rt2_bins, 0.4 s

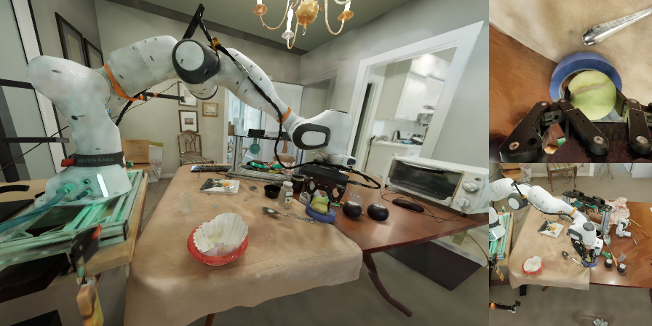R 717 -319 44, 12 7 -99, -36 93 2, 59. Camera 188 -659 323, 46 86 -24, 89 -46 6

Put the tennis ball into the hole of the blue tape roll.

0 128 128 137 128 128 128 37
